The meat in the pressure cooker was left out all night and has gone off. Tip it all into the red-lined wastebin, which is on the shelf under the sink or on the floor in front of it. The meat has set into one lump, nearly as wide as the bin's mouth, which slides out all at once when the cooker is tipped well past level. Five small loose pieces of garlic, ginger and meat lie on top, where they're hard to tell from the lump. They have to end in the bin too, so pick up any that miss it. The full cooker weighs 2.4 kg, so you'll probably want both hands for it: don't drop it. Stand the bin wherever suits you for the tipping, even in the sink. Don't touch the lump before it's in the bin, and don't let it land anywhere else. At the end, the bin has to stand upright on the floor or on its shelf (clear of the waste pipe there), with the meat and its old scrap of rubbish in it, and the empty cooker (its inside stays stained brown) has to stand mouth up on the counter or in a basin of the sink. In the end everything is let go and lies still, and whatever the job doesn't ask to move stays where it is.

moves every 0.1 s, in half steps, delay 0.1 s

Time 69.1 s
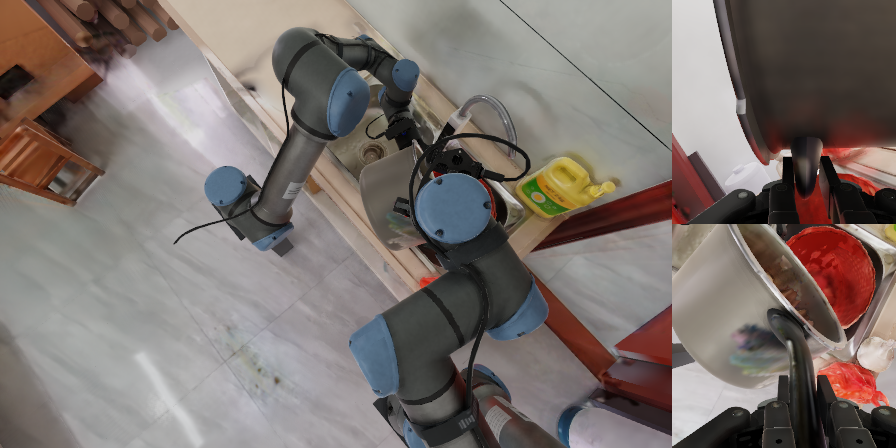C577 R548666293516597520593492464021 L570742337530494405417547471020

R526500502496506512490 L492512481495506513490
R526502502496504512490 L492510484496506512490
R529500504496504515490 L489512483496506515490
R527502504495502513490 L490512485495504513490
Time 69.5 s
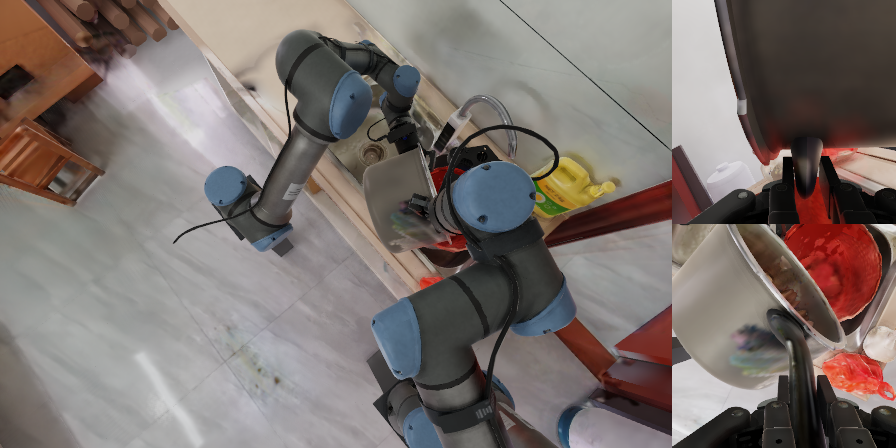C577 R553666293508598517592499461021 L569744334527494404412539472020

R522502504496504512490 L491510487495504513490
R521502503497502509490 L491508487495504511490
R516502502497502507490 L490506490497502509490
R514502503499500506490 L492504491498502508490
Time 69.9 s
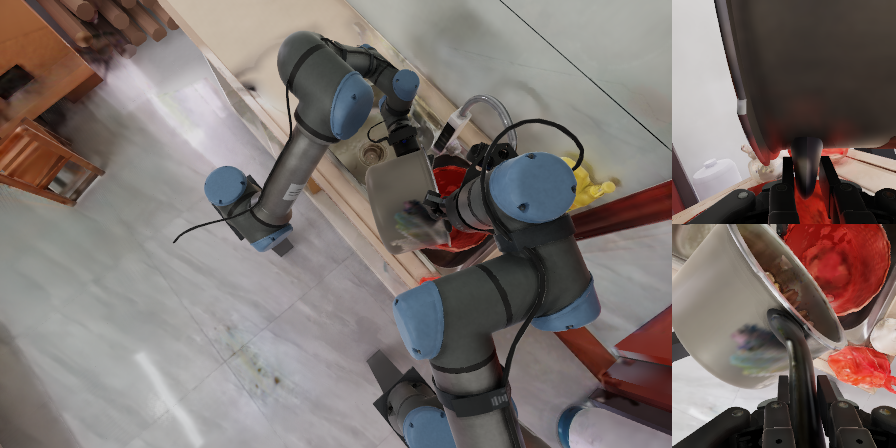C577 R557666293501599514591505459021 L568746332526493404409532473020

R512502504499502506490 L491504494498502508490
R515502504498502508490 L492502496498502508490
R512502504497502507490 L491504494497502507490
R512502504497500507490 L492504496499500506490
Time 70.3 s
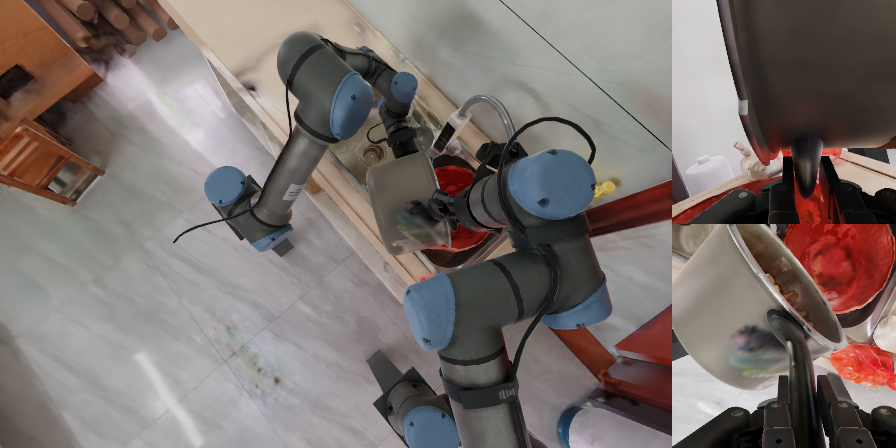C577 R559666293497599513591508459021 L566747331526493404407527473020

R511504505 L493502497499500506490
R512504504498500504490 L493502497
R509502503498502504490 L496500498498502504490
R508502502 L495500496
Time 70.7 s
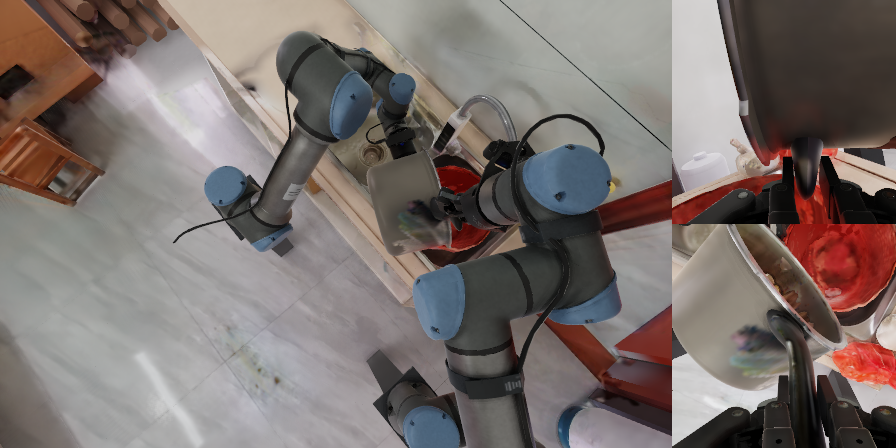C577 R560666294494599512590511459021 L565748331526494404407524473020

R508502502498502504490 L495500496498502504490
R508504502 L495502496
R508504502 L495502496499500506490
R506504501499500503490 L496502498
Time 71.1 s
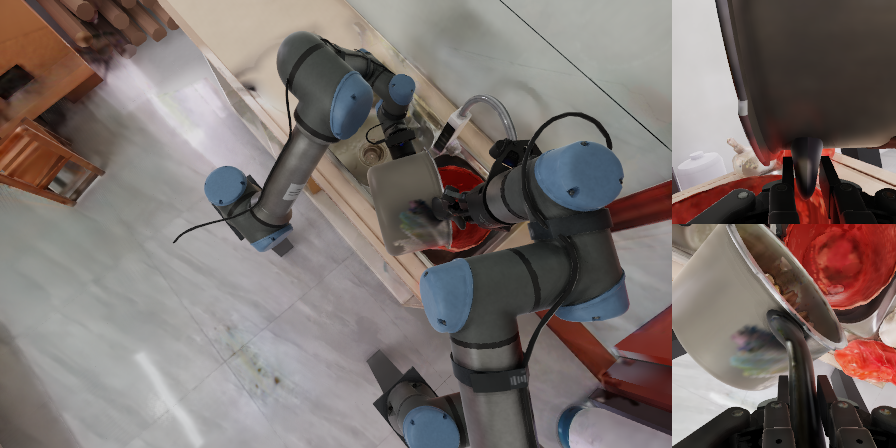C577 R562666294491599511590513458021 L565748331526493404406522474020

R508502502 L496500498
R507502503 L497500499499500503490
R507502503499500503490 L496500498
R507502503 L496500498498502504490
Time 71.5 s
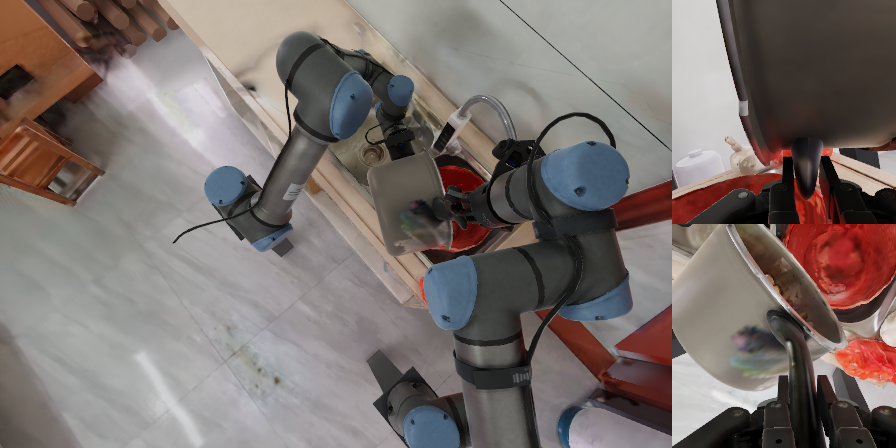C577 R562667294490599511590514458021 L564749330526493404406520473020

R507502503498500504490 L496500498
R507502503 L496500498498502504490
R507502503498502504490 L496502498
R506502501 L496500498
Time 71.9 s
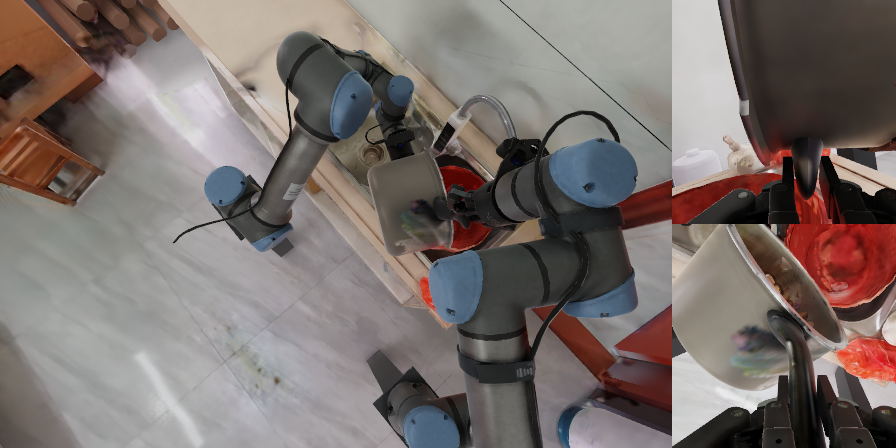C577 R563667294488599510589516458021 L564749330525493404405518474020

hold
hold
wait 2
R512504504499500506490 L493504497499500506490
R522508507497500509490 L488508496496500512490
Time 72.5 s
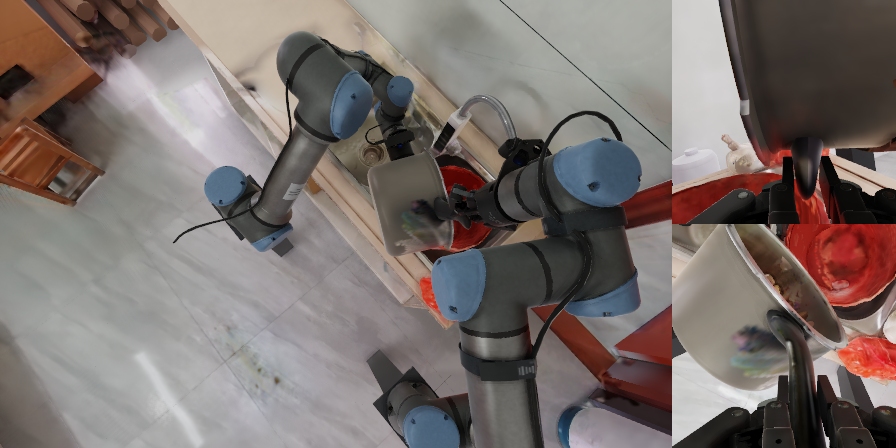C577 R564667294487599510589517457021 L564749330525493404405517474020

R530510509496500515490 L482510495497500517490
R530510509496500515490 L482510495497500517490
R526510506496500515490 L485508496497500514490
R527510508496500512490 L489506498496500512490
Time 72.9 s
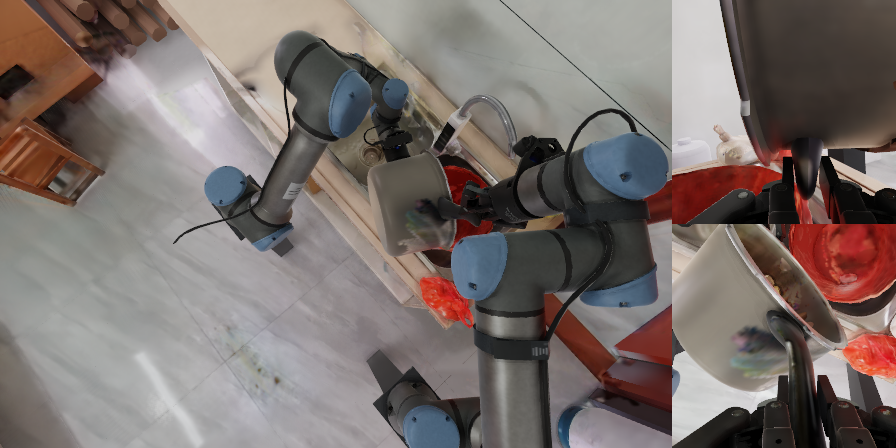C577 R569669296478597508587523457021 L561751329526493404404508473020

R527508508496500512490 L492504498496500512490
R532508507496500512490 L492504498496500512490
R532508507496500512490 L493502497496500512490
R532508507496500512490 L493502497496500512490
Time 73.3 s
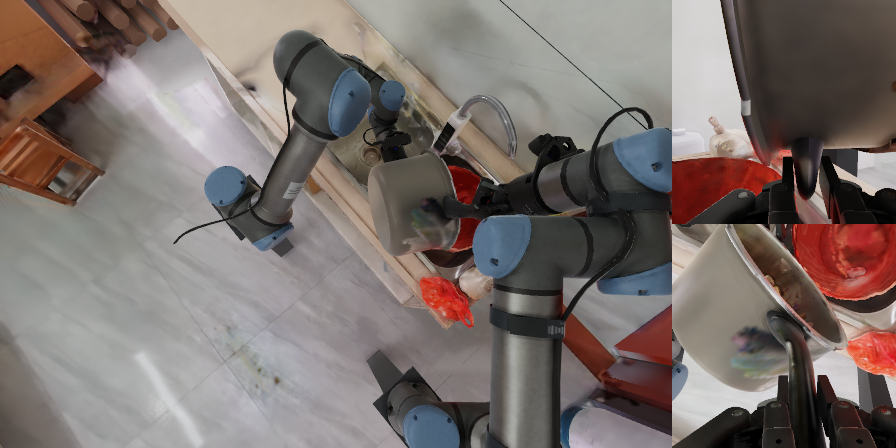C577 R574670297471595506585529457021 L559752329527493404404500473020

R526506506495500511490 L493502497498500511490
R526506506497500509490 L494500499498500511490
R527504508497500509490 L498498501498500511490
R532504507498500511490 L498496501496500512490
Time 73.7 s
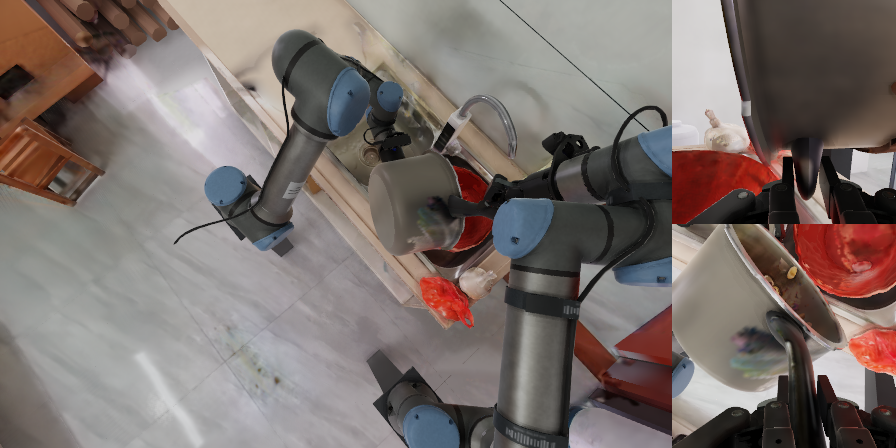C577 R579671298464593504583534456021 L558753328527493404404492473020

R531504510496500512490 L500496500496500512490
R530504509496500512490 L499496498498500511490
R530506509496500512490 L500498500498500511490
R523504506497500509490 L500498500498500508490
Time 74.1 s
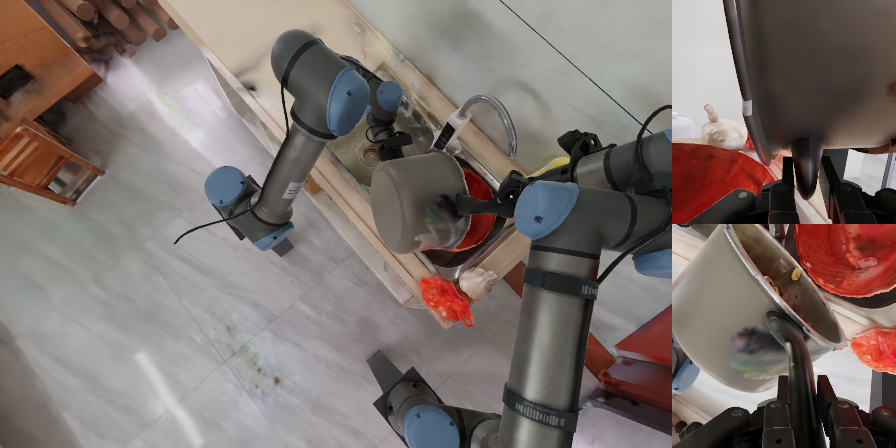C577 R584672300458591502581539455021 L558752328528493404405485474020

R523504506497500509490 L500496500496500508490
R526504506497500509490 L500496500497500509490
R532508507498500511490 L501496502498500511490
R532508507498500511490 L501498502498500511490
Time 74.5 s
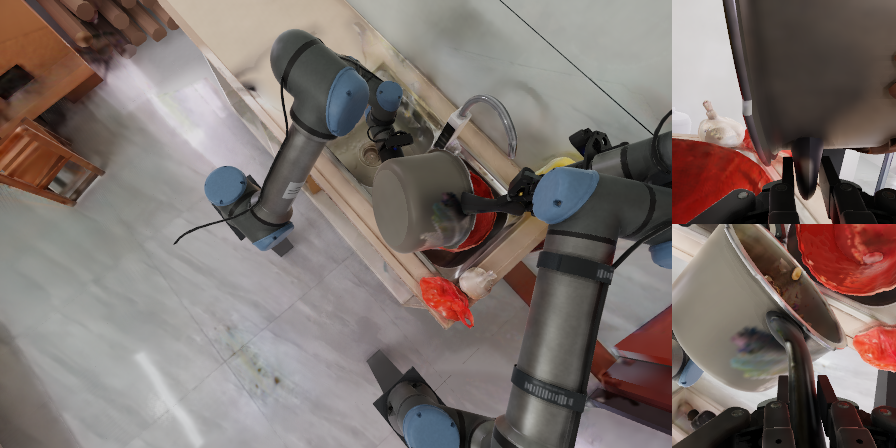C577 R589672301452588500578543455021 L558752328528493404406479474020

R530506509498500511490 L501496502497500509490
R530506509496500512490 L500496500495500511490
R524506508497500509490 L500496500497500509490
R526506506497500509490 L503496501498500511490
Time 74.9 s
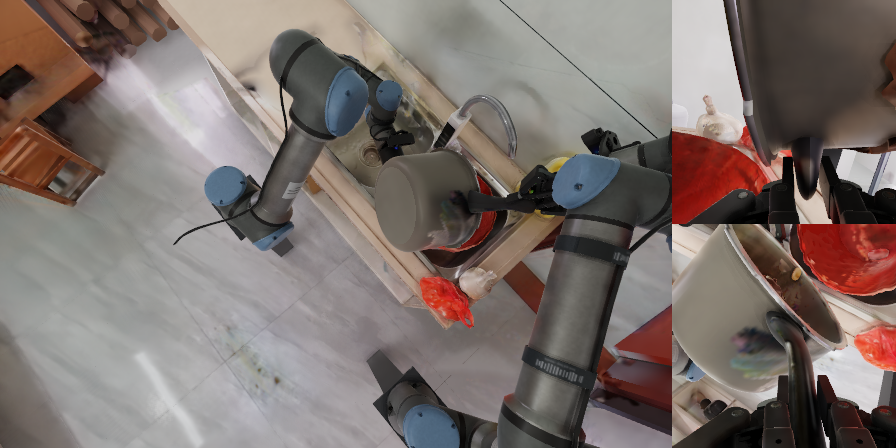C577 R594674303447585499576547454021 L558751328528493404407473475020

R526506506497502509490 L504496502500500510490
R532508507497502509490 L504496502498498511490
R530508509497500509490 L504496502497498509490
R530508509497500509490 L504496502497500509490
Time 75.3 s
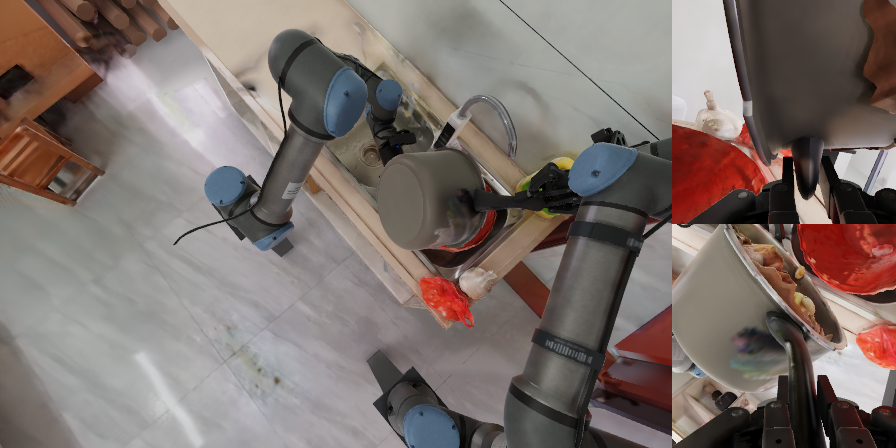C577 R599675304442581498572551453021 L558751328529494404409466475020

R529506507498500511490 L504494502497500509490
R525506505497500509490 L504496502498500508490
R517504503497500507490
R515504504499500506490 L503498501499500506490
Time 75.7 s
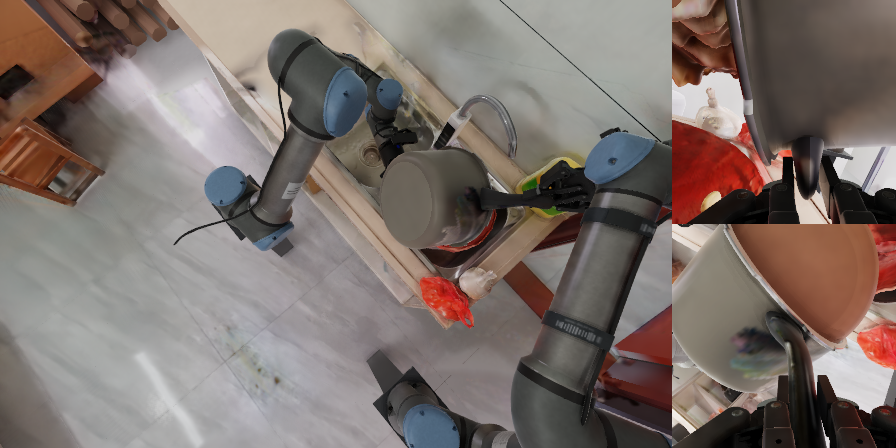C577 R604676306437578496569554452021 L559750329529493405411461476020

R517504503499502506490 L504498499
R519504504499500506490 L506496501499500506490
R517502503499500506490 L506498501
R514504503 L506498501499500506490
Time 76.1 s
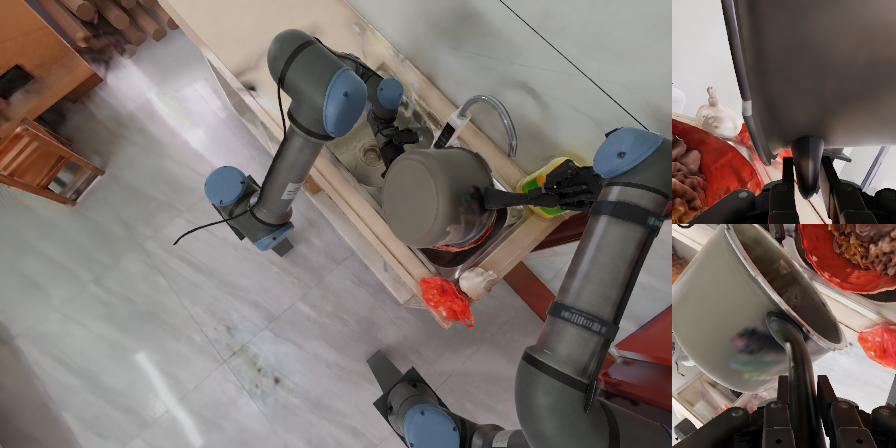C577 R607677306435576496568556452021 L559749329529494405412458476020

R514504503498500504490 L506498501
R514502503498500504490 L506498501499500506490
R512504504 L504498502
R511504502498502504490 L504500502
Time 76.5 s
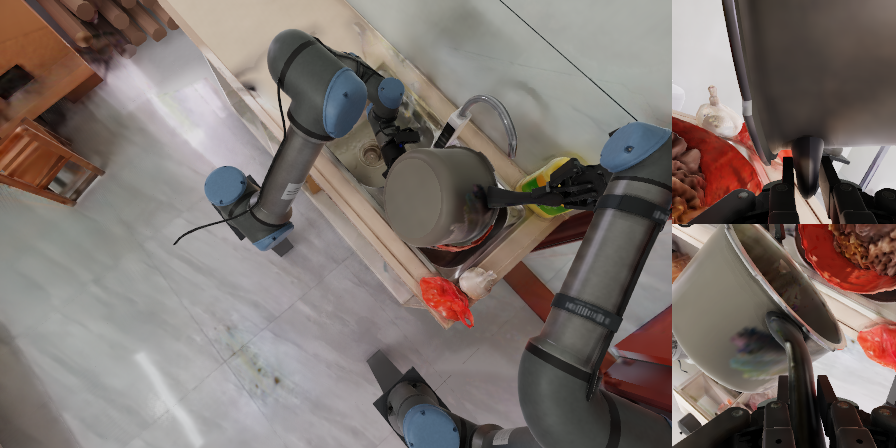C577 R609677307433574495567557452021 L560749329529494405414455476020

R508502502 L504498502499500503490
R508502502498500504490 L504498502
R507502500
R507502500
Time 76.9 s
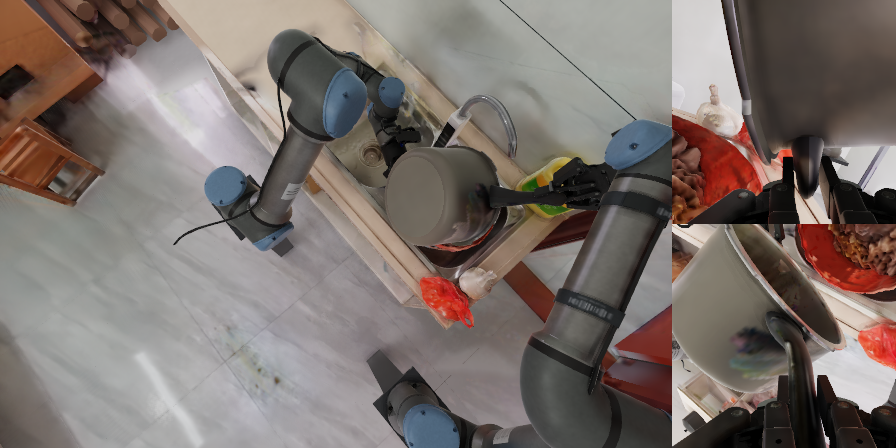C577 R611678308432573495565558451021 L560748329529494405414454477020

R507502500 L503500501
R507502500499502503490 L503500501499500503490
R507502500
R504502499 L503500501
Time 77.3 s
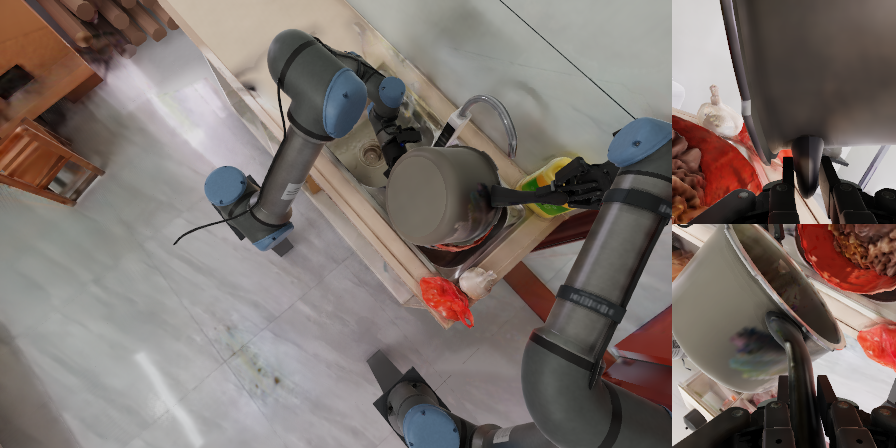C577 R612678308431572495565558451021 L561748329529494405415453477020

R506502501
R507502500499500503490
R507502500 L503500501
R507502500 L503500501499500503490
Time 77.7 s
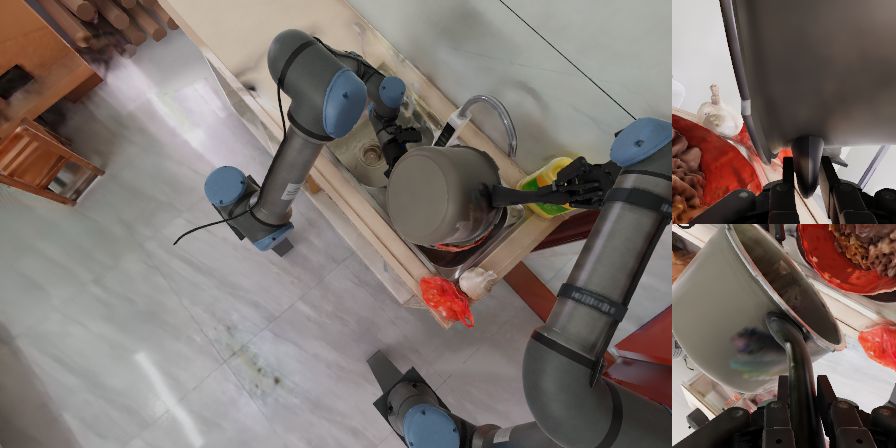C577 R613678308430572495564559451021 L561748329529494405415453477019

R506502501
R506502501498500501490 L503500501
R504502499
hold
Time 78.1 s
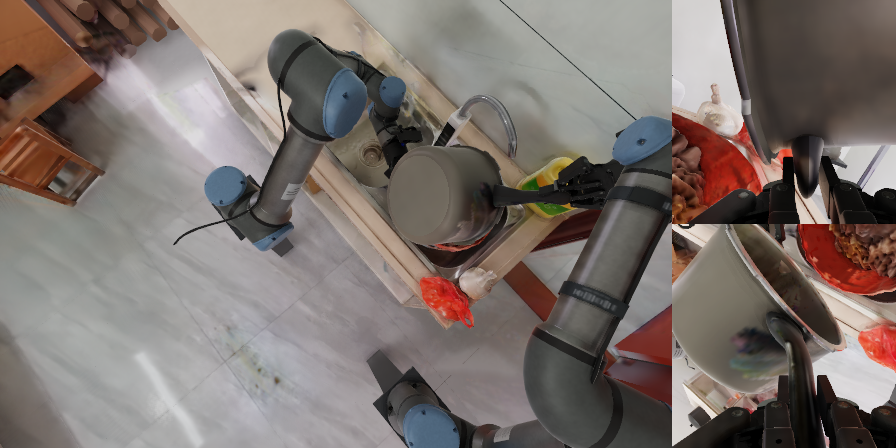C577 R613679308430571495564559451021 L561748329530494405416451477019

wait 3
R491496497501500497490 L500500500501500497490
R479490495501500494490 L498500501503498493490
R469486494503498491490 L497500502502498489490
R468484495502498489490 L498500504502498489490
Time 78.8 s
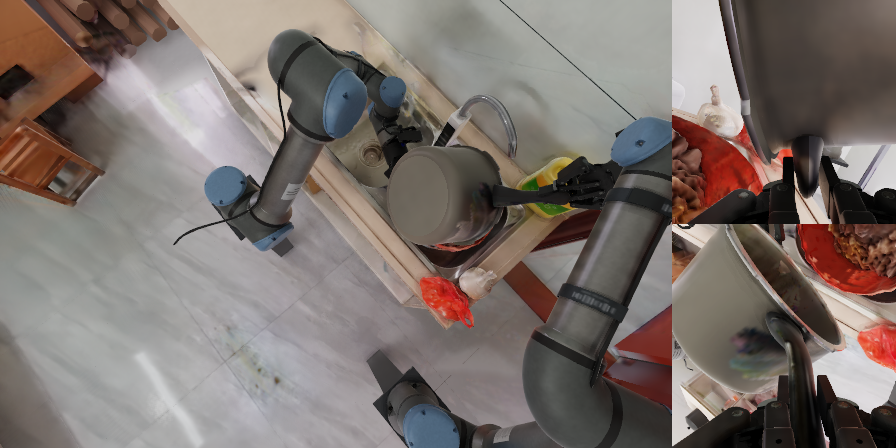C577 R612678308431573495565558451021 L561748329530494405415454476019

R468486495502498489490 L501498504502498489490
R468486495500498490490 L499498503503498491490
R468488495502498492490 L499500503503498491490
R468488495503498491490 L498498501503498491490
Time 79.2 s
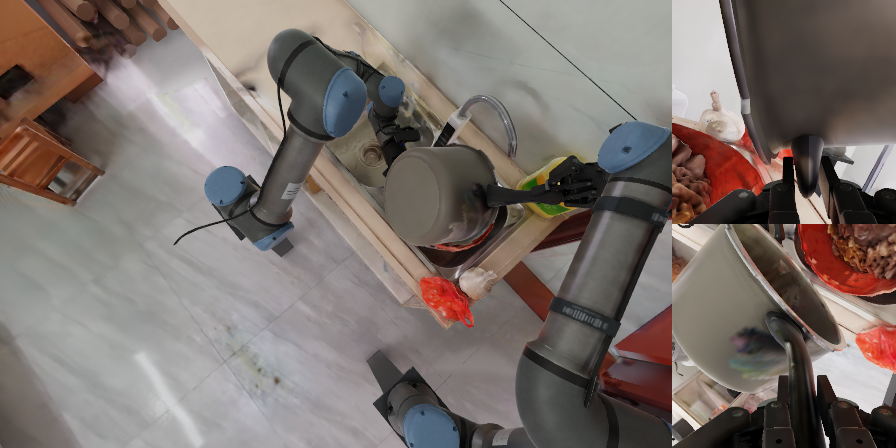C577 R607675307436577496569555453021 L560748330530493405412460475019

R468488495503500491490 L498498504505498489490
R466488496502498489490 L498498504505498489490
R467488498500498490490 L497498507505498489490
R466490496502498489490 L498498504502498489490
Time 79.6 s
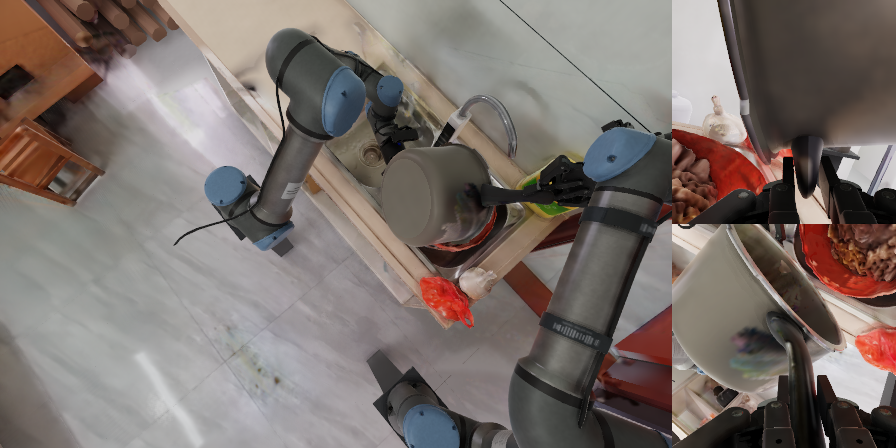C577 R602673307441581497572552454021 L560748330530494405410465473019

R469490497503498491490 L496496505502498489490
R468490495502498489490 L498496504502498489490
R467490498502498489490 L496498505503498491490
R469490497500498490490 L497498502503498491490
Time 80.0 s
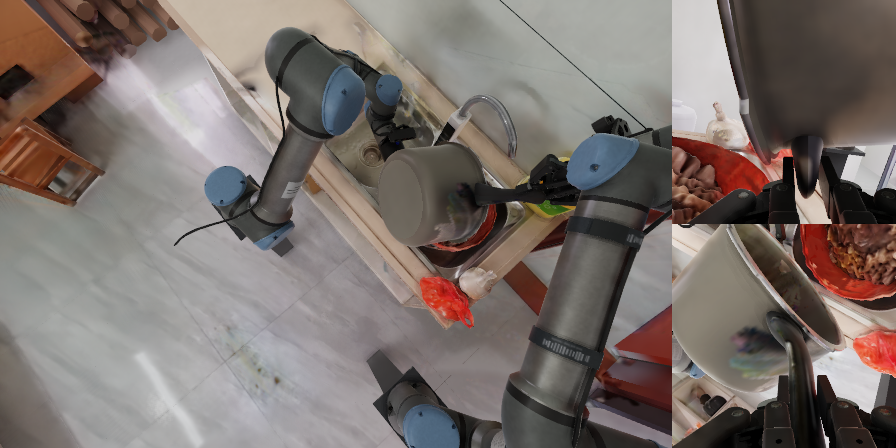C577 R596670306447585498577547456021 L559748331531493405408473472019

R470492499502498492490 L496498505503496491490
R470492501502496492490 L496496508503496491490
R467492501503496491490 L495496511505496489490
R467492501502496489490 L497496509505496489490
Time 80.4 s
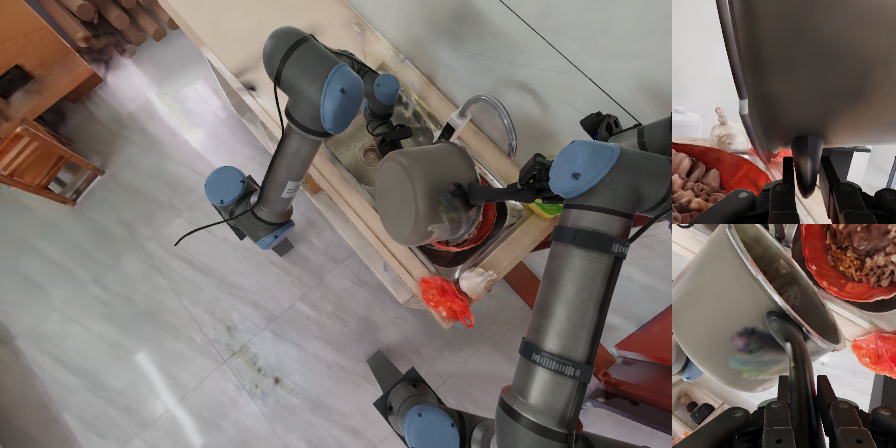C577 R591668306452588499580543458021 L559748332532493406407479470019

R467492501502496489490 L496496508504496488490
R467492501502496489490 L496496508502496489490
R467492501503496491490 L494496509503496491490
R471496500503496491490 L496498508503496493490
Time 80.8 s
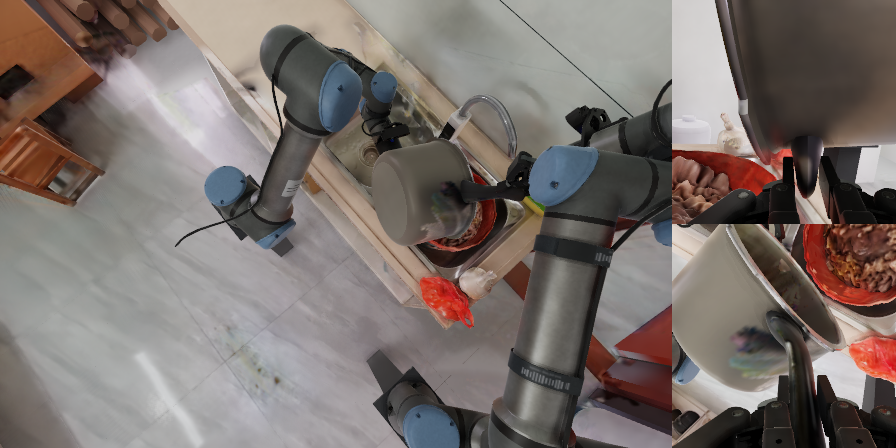C577 R585666307458591500584538461021 L558747333534493406407486467019

R471496503503496491490 L494496509503496491490
R470496506503496491490 L495496513503496491490
R466496506503494491490 L491496516505494489490
R466496506503494491490 L491496516505494489490
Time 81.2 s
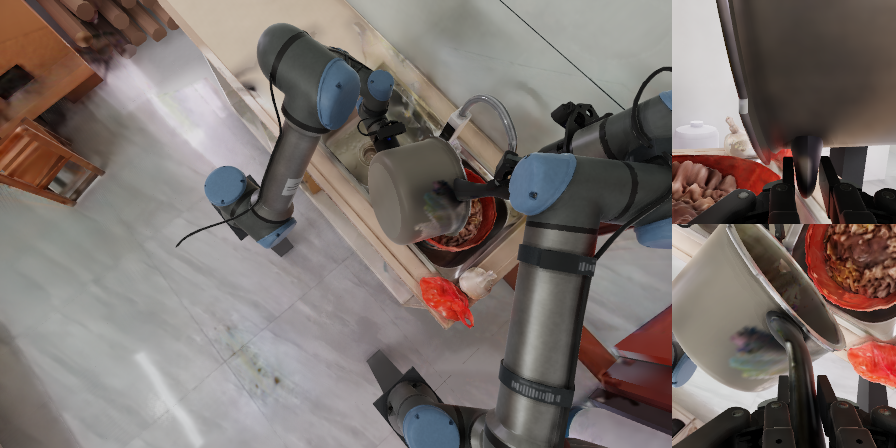C577 R580665308464593501587534464021 L557747335536493407407492464019

R467496505503494491490 L493496514505494489490
R468496507503494491490 L493496514505494489490
R468496507505494489490 L490494514503494491490
R476500504503496493490 L494496509503496493490
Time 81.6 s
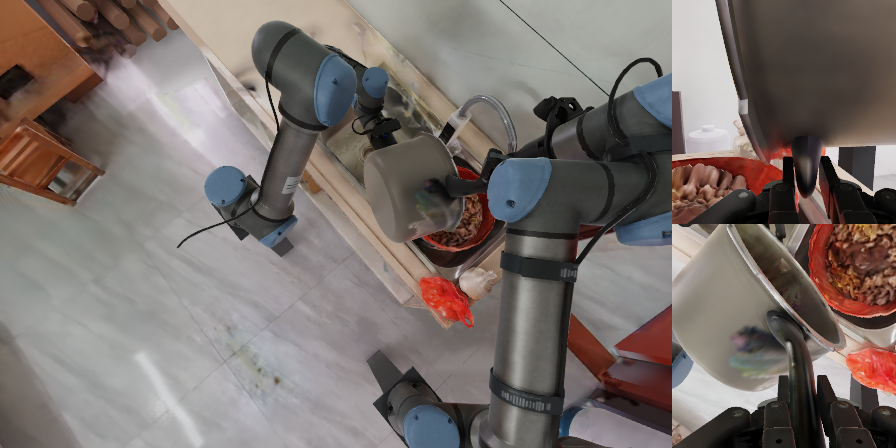C577 R575664309469595502590530468021 L555747338539493408408499461019

R479500505503496493490 L493496512503496493490
R476500507502494492490 L493496514504494492490
R468500510505492489490 L489494520505492489490
R468500510505492489490 L489494520505492489490
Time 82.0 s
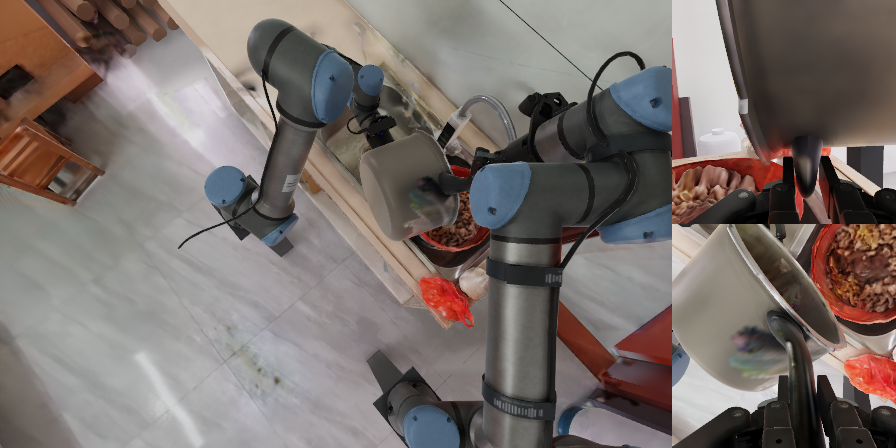C577 R570663310474597503592526472021 L554746341542493409409505458019

R468500510505492489490 L489494520505492489490
R466500511503492491490 L489494520505492489490
R471500507503494491490 L490494517504494492490
R472502509503494491490 L489496520504494492490
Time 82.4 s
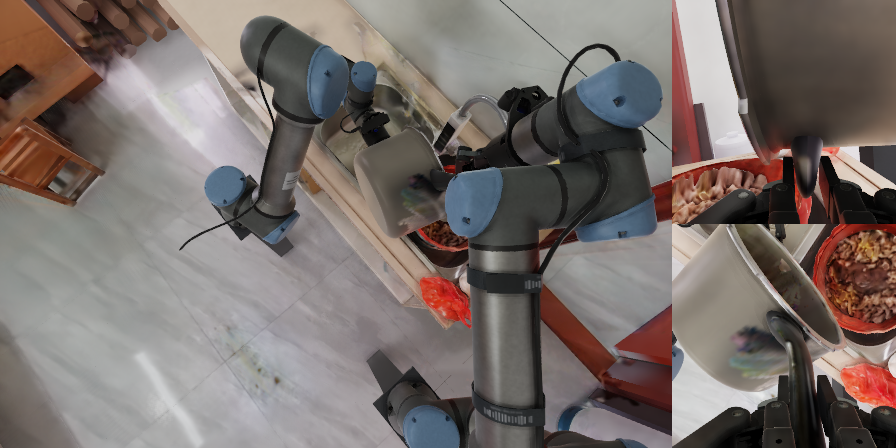C577 R565663312480598505595521477021 L552746344546493411412512454019

R472502512503492491490 L489496522504492492490
R470502513503490491490 L486494526506490491490
R470502513504490492490 L486494526506490491490
R469502514505490489490 L486494526506490491490
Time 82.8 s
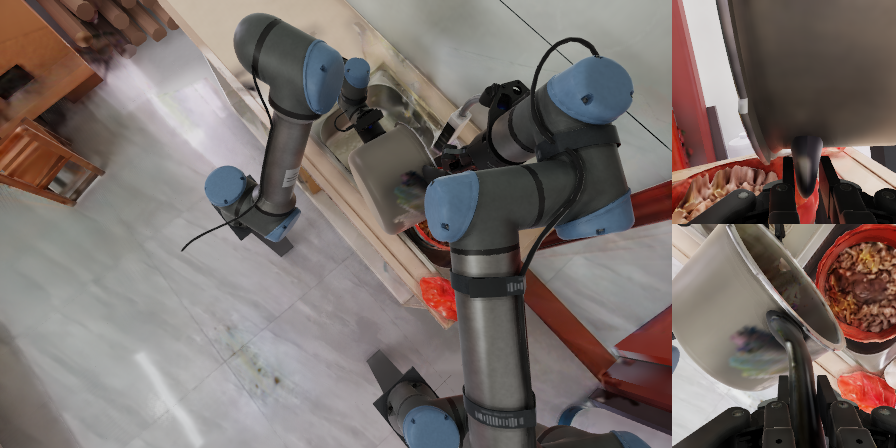C577 R560662313484599507597517482021 L550745348549493413415517450019

R469502514505492489490 L485496525505492489490
R477502509504494492490 L490496517503494493490
R481504511504494495490 L489496520504494495490
R482506512504492495490 L489496522504492495490
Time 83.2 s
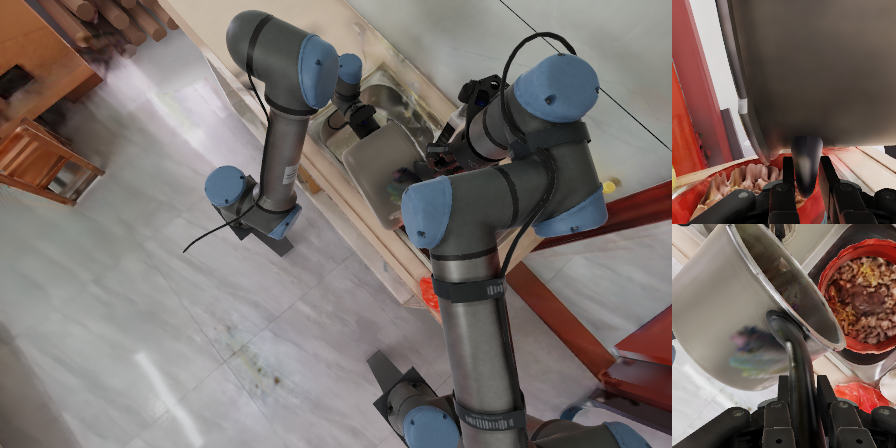C577 R555662316490599510599511488021 L548744352554493416419523446019

R474506515504490492490 L483496528507490493490
R474506515504490492490 L483496528506490491490
R474506515506490491490 L483496528506490491490
R477506516506490491490 L484494530506490491490
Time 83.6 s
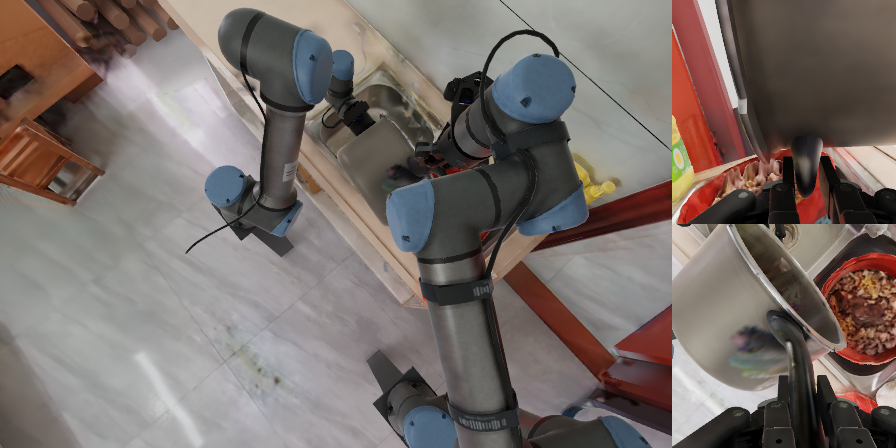C577 R551663318493599512599508493021 L545744357558494419423529443019

R480506513504492492490 L487496523504492495490
R483504511504492495490 L486494522504492495490
R483508514504490495490 L486496522504492495490
R480508516505490494490 L483496528505490494490
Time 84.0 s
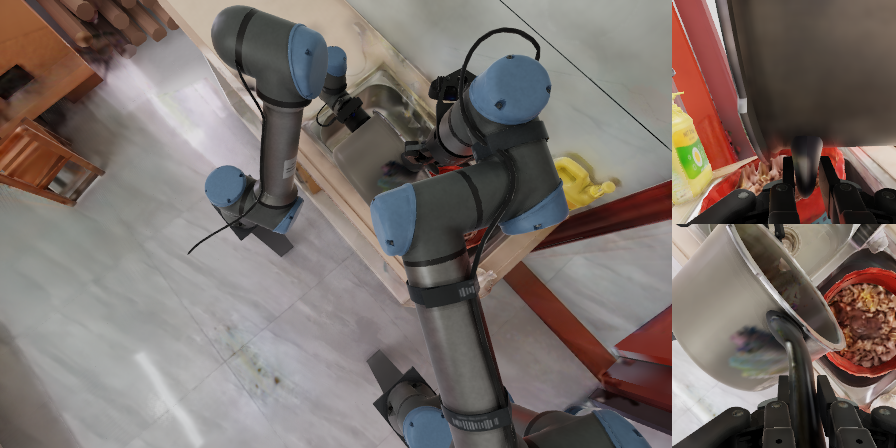C577 R548663320496599515600504498021 L543743361562493421427533440019

R480508516504490492490 L483496528505490494490
R480508516504490492490 L483496528505490494490
R481508515504490492490 L483496528505490494490
R481508515505490494490 L483496528505492494490
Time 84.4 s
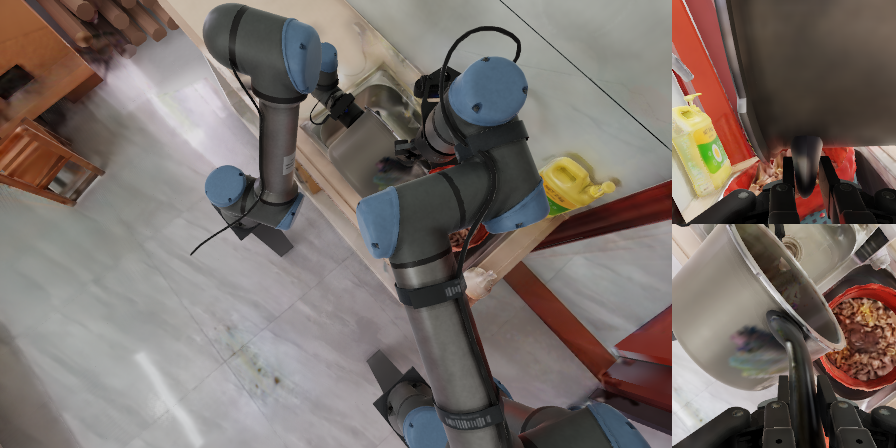C577 R544664323500598519600499505021 L540742367567493426433538436019

R481508515504490495490 L483496528507492496490
R484508516504490495490 L483496528507490496490
R484508516505490494490 L483494528507490496490
R484508516505490494490 L483496528505490494490
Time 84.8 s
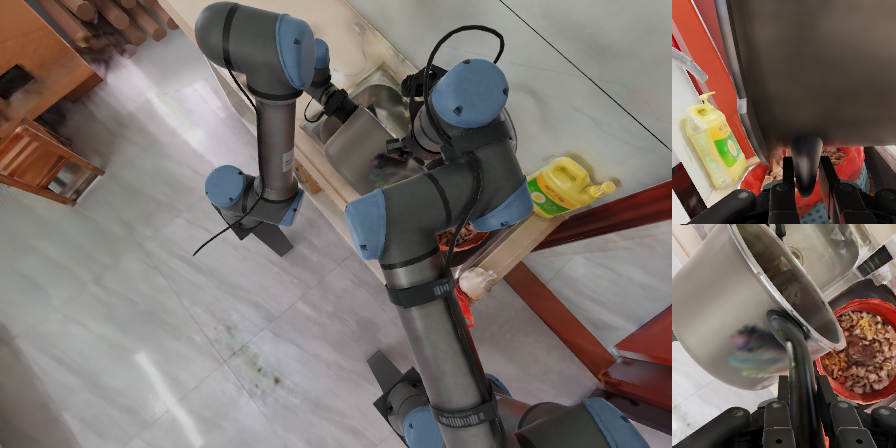C577 R541665326501598522599496511021 L537742372571494429438543434019

R484510516505490494490 L483496528505492494490
R484508516504490495490 L482496527505492494490
R484508516505492494490 L482494527507490496490
R486506512504494495490 L486496522505492497490
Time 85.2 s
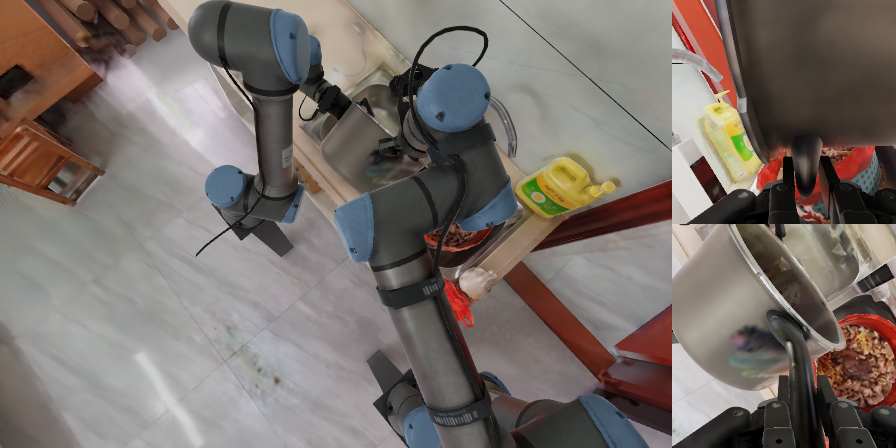C577 R539665329503597525598493516021 L534741377574494433443547433019

R487508513505494497490 L486496522505492497490
R489510512505492497490 L484496523505494497490
R487510516505490497490 L480496528505492497490
R486510515505490494490 L482496527505492497490
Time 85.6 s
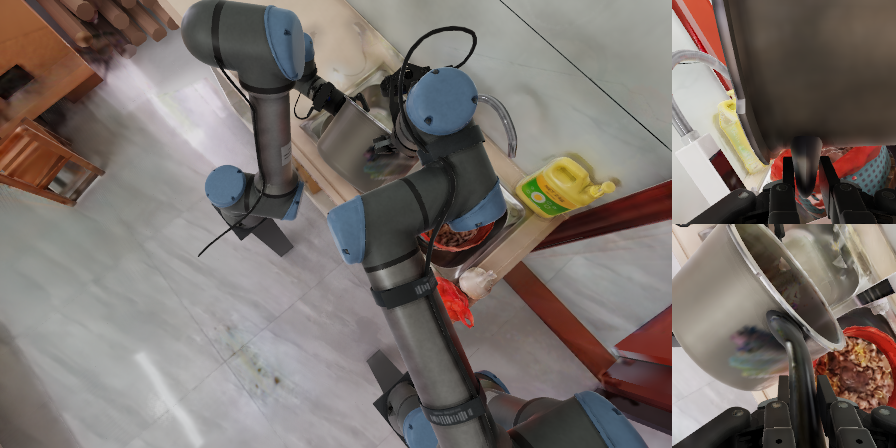C577 R536666331504596529597489521021 L531741382577495437448551432019

R486510515505490494490 L482496527504490495490
R486510515505490494490 L483494528507490496490
R487508513505490497490 L482494527505490497490
R489508512505492497490 L484494523505492497490
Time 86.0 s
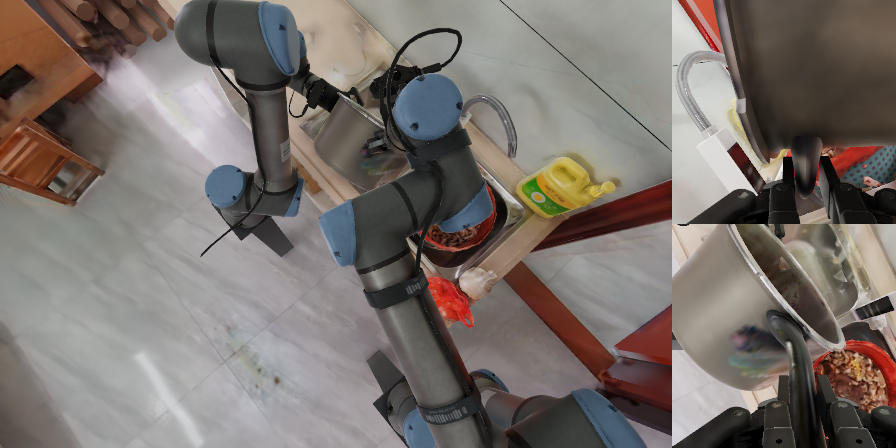C577 R534667334505594533595486526021 L528740387581494441453555430019

R487510513505492497490 L484496523505492497490
R487510513504492495490 L484494526505492497490
R488510515507492496490 L482494527505492497490
R488512515507492496490 L480496528507492496490
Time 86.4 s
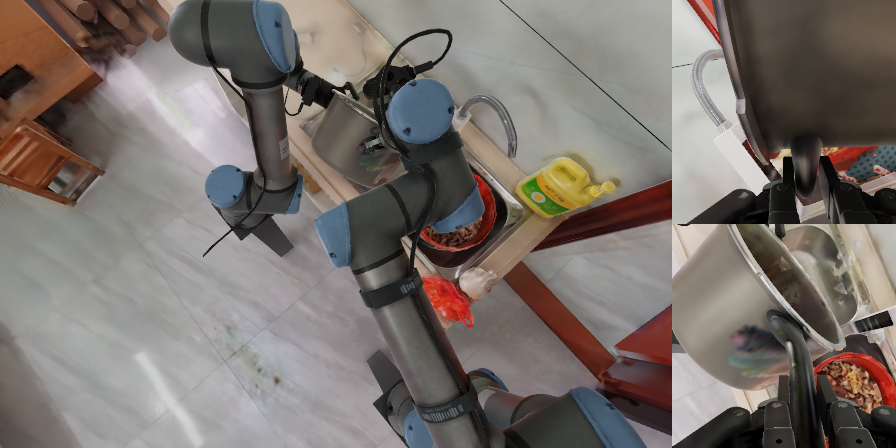C577 R532668336506593536594483530021 L525739391584495445458558430019

R488512515507492496490 L482494527507492496490
R488510515505490497490 L481494525507492496490
R488510515507490496490 L482494527507492496490
R489512512505492497490 L482494527505492497490
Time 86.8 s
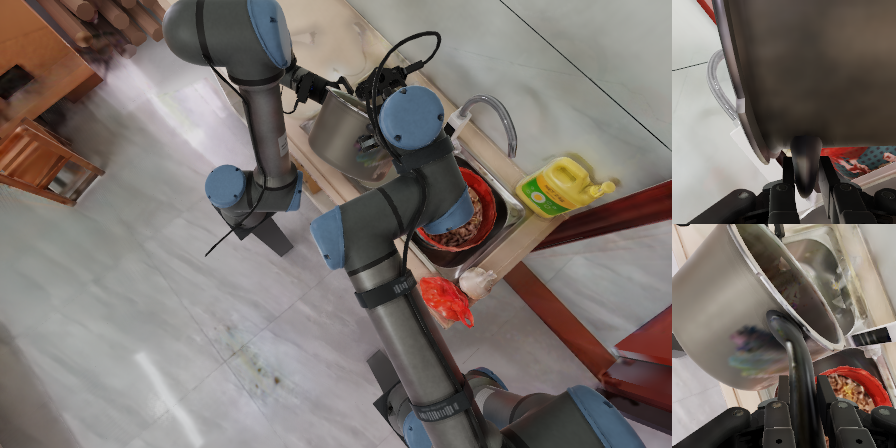C577 R530670339506591540592479534021 L522739396586494450463562430019

R487512513507492496490 L482494527506492498490
R489512512505492497490 L481494525506492498490
R490514514507492496490 L480494528508492497490
R490512514507492496490 L481494525507492496490
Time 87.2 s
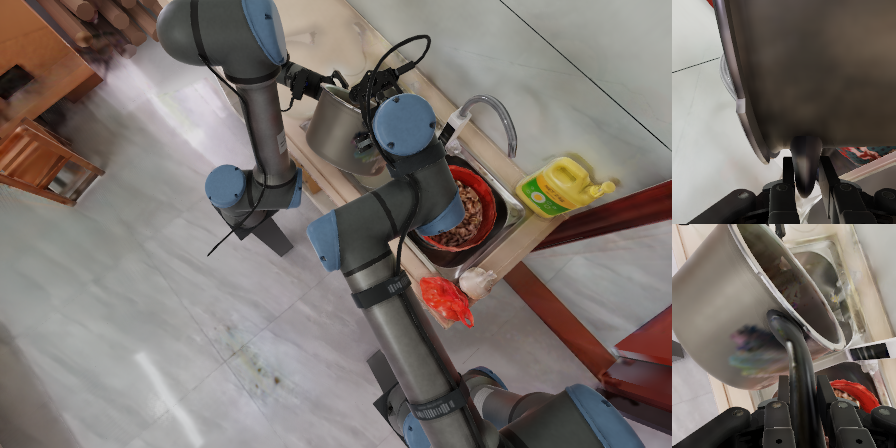C577 R528671342505590544589476538021 L518738401589495454468565431019

R490512514507492496490 L479494526508492497490
R490512514507492496490 L481494525508492497490
R489512512507492496490 L481494525508492497490
R490512514507492496490 L482494527507492496490
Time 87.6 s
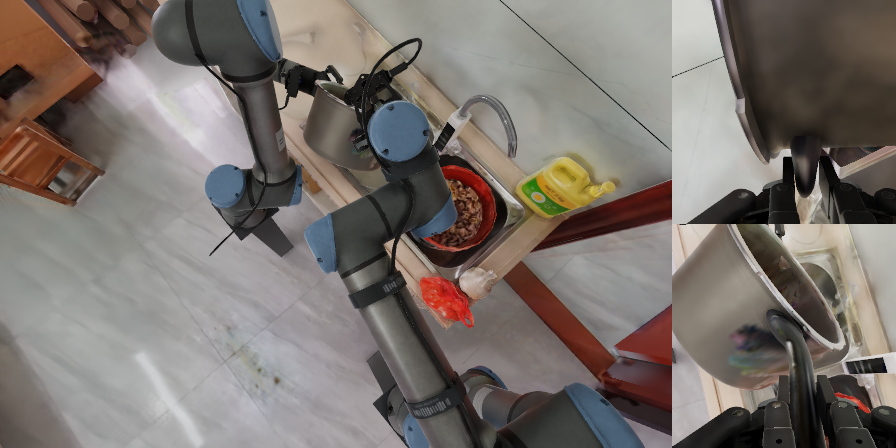C577 R527673344505587548587472541021 L515737406591495458472569433019

R490512514506492498490 L481492525505494497490
R490514514506492498490 L481492525506494498490
R489516512508492497490 L479494526508492497490
R490516514507492496490 L479494526508492497490
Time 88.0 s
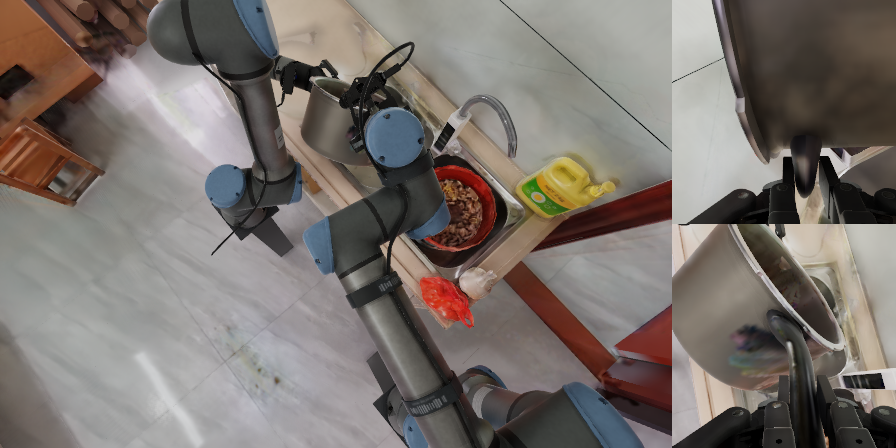C577 R525674347504585552584469544021 L511736410592495462477572435019

R490516514508492497490 L479492526508492497490
R492514513508492497490 L481492525506494498490
R492516513508492497490 L479492526508492497490
R491512511507492496490 L481492522508494497490
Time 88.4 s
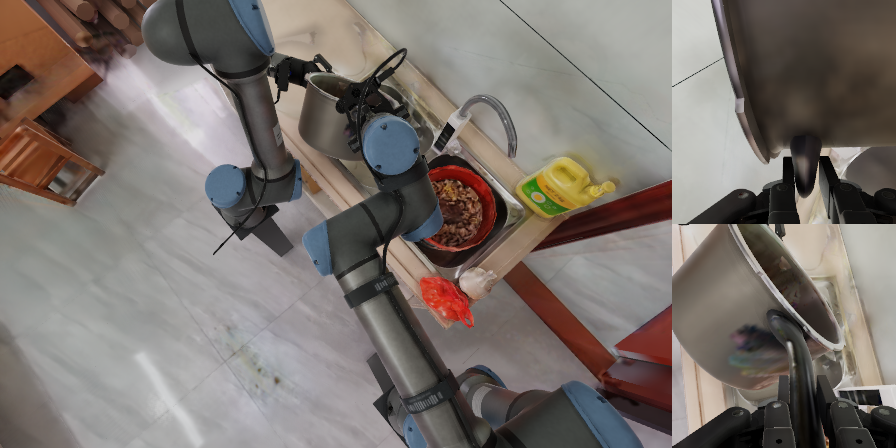C577 R524676349503582557582465546021 L508735415594496466481576437019

R490514514508494497490 L480492523508492497490
R490516514508494497490 L481492525509492499490
R490516514508494497490 L479492526509492499490
R492516513508492497490 L478492525509494499490
